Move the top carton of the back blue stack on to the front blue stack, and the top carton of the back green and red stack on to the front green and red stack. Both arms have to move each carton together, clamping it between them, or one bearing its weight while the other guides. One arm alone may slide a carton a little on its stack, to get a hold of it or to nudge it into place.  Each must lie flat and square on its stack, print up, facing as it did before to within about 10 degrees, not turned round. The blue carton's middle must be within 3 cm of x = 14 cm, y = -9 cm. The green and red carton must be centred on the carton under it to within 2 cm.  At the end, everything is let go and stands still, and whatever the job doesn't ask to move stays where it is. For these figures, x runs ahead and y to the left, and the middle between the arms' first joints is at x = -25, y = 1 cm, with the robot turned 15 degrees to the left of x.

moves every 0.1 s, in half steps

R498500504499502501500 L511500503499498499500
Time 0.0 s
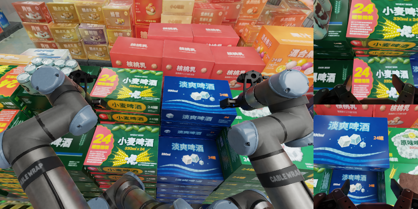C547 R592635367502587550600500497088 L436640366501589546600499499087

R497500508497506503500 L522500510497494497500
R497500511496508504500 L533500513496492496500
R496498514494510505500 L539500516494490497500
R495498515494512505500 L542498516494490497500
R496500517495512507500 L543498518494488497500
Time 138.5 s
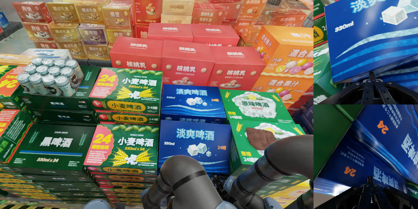C547 R587734330459522588428552454000 L533733333503538592593532483000

R500494500 L501494501
R499492499 L501492499
R499492496 L500492497
R499492496 L500490497
R500492494 L499490496
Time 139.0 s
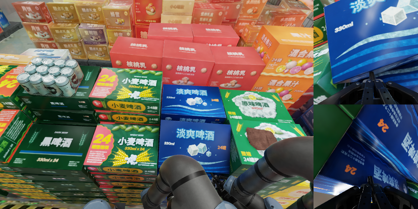C547 R587733330459522588428552453000 L533733333504538592593532483000

R500494494 L499490496
R500494494 L499490496
R500494497 L499490496
R500496497 L499492499
L499494499
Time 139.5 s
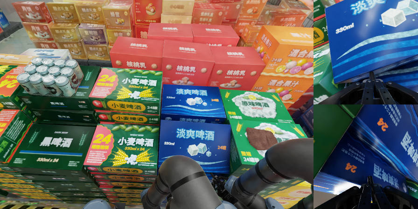C547 R587733329459522588428552453000 L533732332504538592593532483000

L500496500
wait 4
R500498500 L499496501
L499494501
R499496499 L500492500
R499494499 L500492500
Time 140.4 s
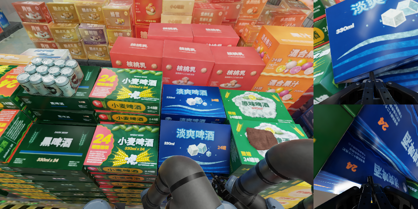C547 R587732329459522588428552454000 L533732332504538592593532483000

R499496499 L500492500
R500500500 L500500500
hold
R501500499
R502500496
hold
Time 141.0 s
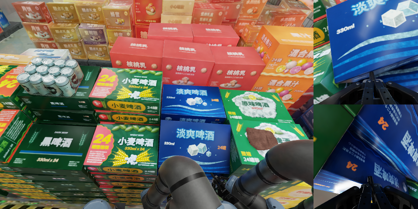C547 R587732329459522588428552454000 L533732332504538592593532483000

hold
hold
hold
hold
hold
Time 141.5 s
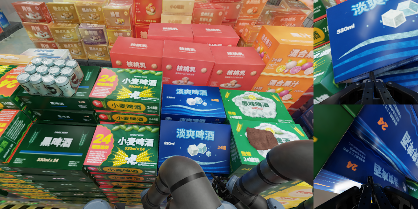C547 R587732328459522588428552454000 L533732332504538592593532483000

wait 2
R501502501 L500502500
R503504503 L500504500
R503506503 L500506500
R504506504499502501500 L500508500
R503506503 L500508500
R501506504 L501510501
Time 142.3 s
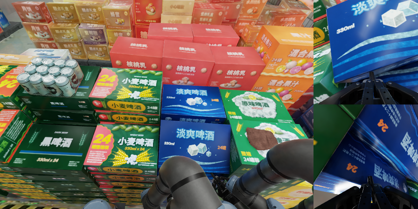C547 R588733329459523589428552454000 L533732332504538593593532484000

R501506504 L500508503
R501506504 L500508503
R500506506 L501508504
R500506506 L501510504
R500506506 L501510504
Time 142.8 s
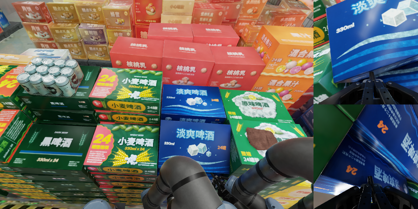C547 R588733329460523589428551454000 L533733332503537593594532484000

R500506506 L501510504
R498506504 L501510504
R500506503 L501508504
R500504503 L500508503
L501506501
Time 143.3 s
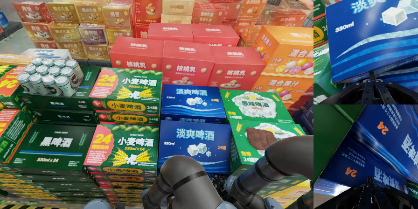C547 R588734330460523589428551454000 L533733333503537593594532484000

L500506500
L500506500
L500504500
hold
hold
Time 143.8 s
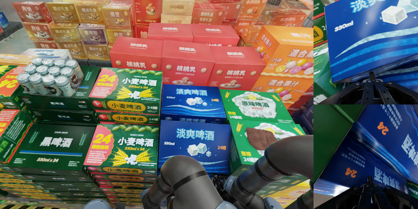C547 R588734330460523589428551454000 L533734333503538593593532484000

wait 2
R500498500 L500498500
R499496501 L500496503
R499494501 L501494504
R497494503 L500492506
R499494501 L501492504
R499492501 L500492503
R499492499 L501490501
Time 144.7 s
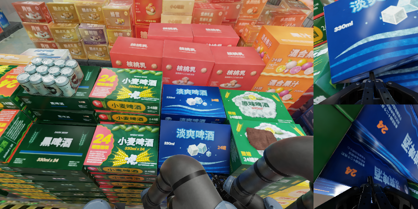C547 R588734330460523589427551454000 L533734333504538592593532483000

R499490499 L500488500
R500490497 L500488497
R500488497 L500486497
R500488497 L499484496
R500490500 L499486496
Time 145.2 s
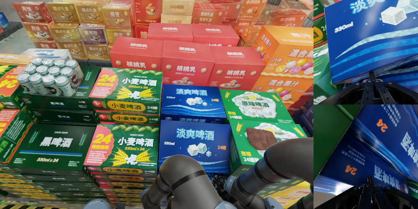C547 R587733329460523589427550454000 L533733333504539592593532483000

R500490500 L499486496
R500490500 L499486496
R499488499 L499486496
R499488499 L499486496
R500490500 L499488499
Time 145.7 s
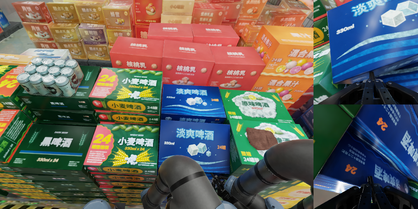C547 R587732329460523589427551454000 L533732332504538592593532483000

R500492500 L499490499
R500492503 L500490500
R500494503 L499492501
R500500500500500500500 L500500500
hold
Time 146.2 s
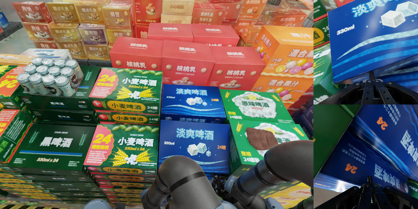C547 R587732329460523589427550454000 L533732332504538592593532483000

L500500497
L499500496
L499500496
hold
hold
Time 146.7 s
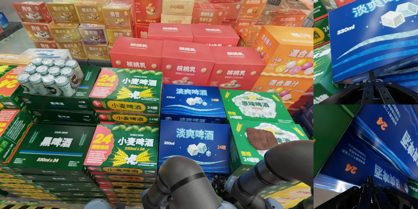C547 R587732329460523589427550454000 L533732331504538592593532483000

hold
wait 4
R503492492501500499500 L500492492
R505484485503498497500 L499484482
R508466476506498495500 L500464473
R513450472510496493500 L500444467
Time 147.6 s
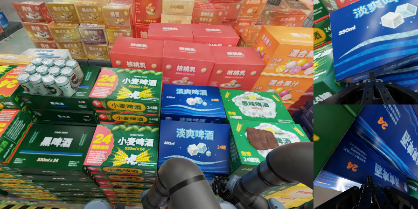C547 R588730327459523588428552454000 L532730329503538592593532484000

R514444482512496495500 L500446476
R513442494514496495500 L501452486499500499500
R511444503514496498500 L502462496
R511448509516496499500 L503470503
R508450512516496499500 L504474507497500497500
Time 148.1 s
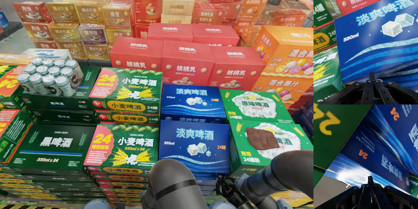C547 R590722326458518589430556456000 L532723327503538592593532484000

R508458512514496501500 L504480507
R505458512513496499500 L504480510
R504458510513494499500 L504480510497500497500
R502454509513492499500 L504480513
R501452510514492498500 L504478513496498496500
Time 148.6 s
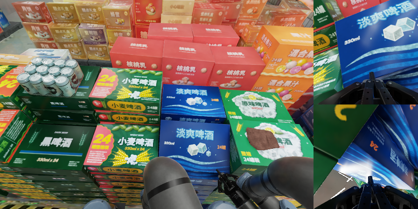C547 R590716328456511589431559458000 L533720329503539592594531483000

R501450510514492498500 L504478513
R501452510514492498500 L504478513
R498452507514490498500 L504476513496500496500
R496452504511490498500 L502476514
R491450502511488498500 L502476514499500496500
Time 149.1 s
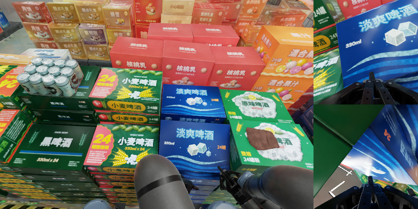C547 R590708329452506587434563459000 L533717331503541591594529484000

R491450502510488496500 L502474514499500496500
R491450502512488495500 L502474514499498496500
R493450501512488495500 L502474514
R493456501510488496500 L501478513497498497500
R482432495513478491500 L500462521496498493500
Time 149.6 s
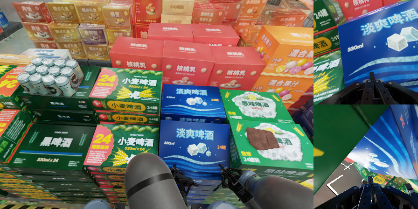C547 R589701330446502584438567459000 L533714333503541591595527484000

R472406487516468485500 L498444531495498491500
R460390477515460475500 L494428538493498490500
R452382468513456467500 L491416543494496487500
R448390461506458456500 L486410545494496487500
R450400456500460449500 L484408545494496487500
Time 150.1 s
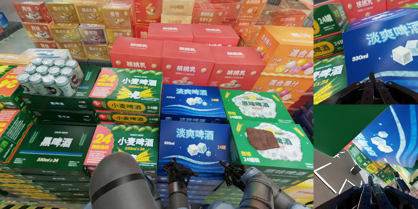C547 R584685326431503572456577454000 L532703338504544590597522485000

R457412455493468442500 L481408544492494488500
R464422454490476439500 L479408543492494488500
R475424461489486434500 L479406546492492488500
R483424464491492433500 L478406547491492490500
R493414471493496433500 L477402556488490489500
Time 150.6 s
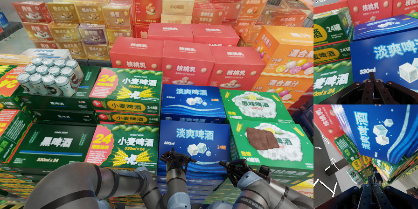C547 R578673320427529562488584446000 L529690345503547588598516488000

R500404479496496433500 L476398563486488491500
R506396495499488436500 L477394572482484492500
R510390508502478439500 L478390582478480493500
R510408518502474452500 L481406574478482496500
R510428523502472463500 L484424563479484498500
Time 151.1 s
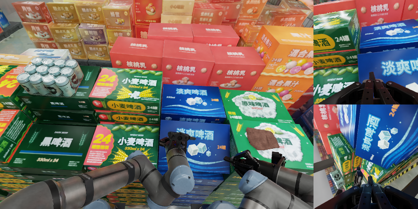C547 R579658319436552556519582446000 L526675356497556583599512495000

R510448529501472472500 L489440550483486499500
R508464530498472477500 L492452542484488501500
R507476526498478483500 L494464532487492501500
R507486529497476484500 L497470532487492501500
R507492534497474484500 L498472531486494499500
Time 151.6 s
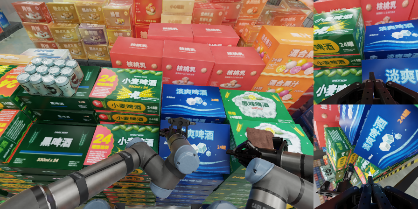C547 R580652323435560547536579450000 L524669362492562578599512500000

R508496539497470484500 L500474533486494499500
R508498539497472484500 L500476530486494499500
R507504540497472484500 L501480528486494499500
R508510541497474484500 L504484529486496499500
R508516541497474484500 L504488529486496499500
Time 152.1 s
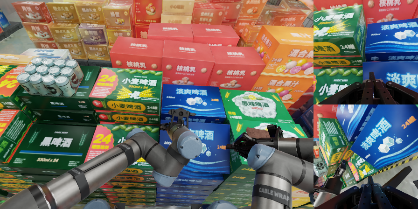C547 R581652329434566537549574454000 L524666366490568573599513502000

R508518544497474484500 L504490529486496499500
R507516537496478487500 L505492523487496498500
R507518537496480487500 L506494522487498498500
R508520536498480486500 L508496520487498498500
R508524539498480486500 L509498522487500498500
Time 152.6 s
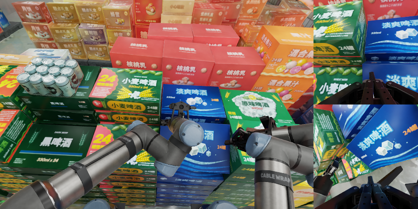C547 R582655335436571528559570459000 L525665370489573567599513503000

R508526539498480483500 L509500522487500498500
R509528540498480483500 L509502522487500498500
R507522531498484486500 L508500517490500498500
R507522531499486487500 L509502516490500498500
R507524534499486487500 L510504518490500498500
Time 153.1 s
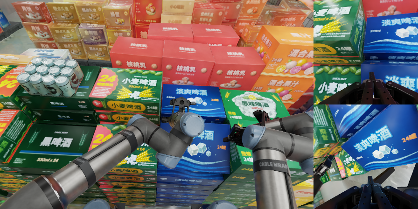C547 R583658340439576521568564465000 L526666373489577563599512503000

R508526536499486484500 L510506518489500497500
R508528539501486483500 L512508519489500497500
R509530540501484483500 L512508519489502497500
R508530539501486483500 L512508519489502497500
R508530539501486483500 L513508518489502497500
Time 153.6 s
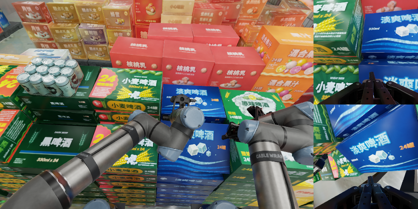C547 R584663345444581517576558470000 L527667375490581558599511502000

R507530540501488483500 L515510519489502497500
R508530541501488483500 L515510519489502497500
R508530541502488482500 L515512519489502497500
R508530541502488482500 L515512519489502497500
R508530541502488482500 L516512518489502497500
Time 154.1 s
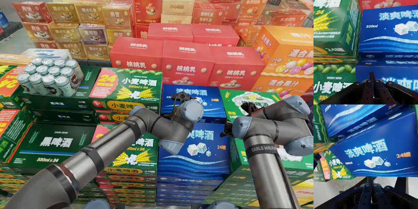C547 R585667351451586514582551475000 L529669378492584554600510500000

R507524537502490485500 L513510515490502495500
R507524537502492485500 L513510515490502495500
R507524537502492485500 L513512515490502495500
R507524540504492483500 L515512516490502495500
R506526543504492483500 L515514516490502495500
